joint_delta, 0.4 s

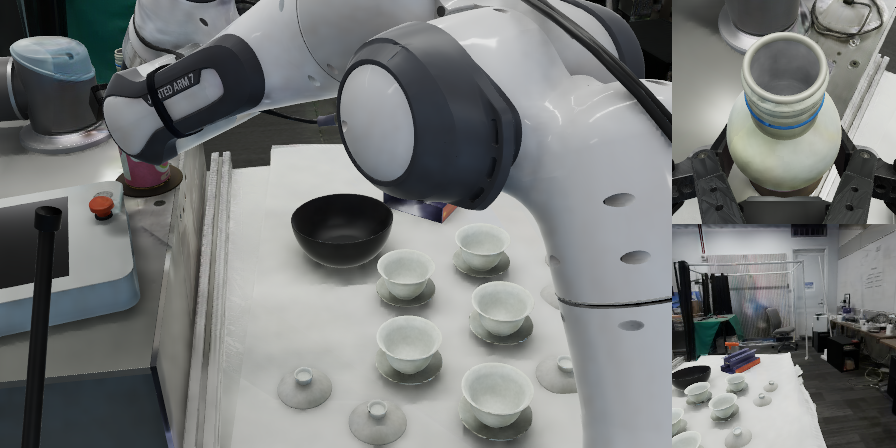R joints 33 31 7 -88 -12 165 8, 669 547 311, 56 47 -68, 63 -78 -1, 66. Camera -253 203 732, 83 6 -55, 5 -100 -4

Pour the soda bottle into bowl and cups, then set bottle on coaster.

R500500500500500499500519
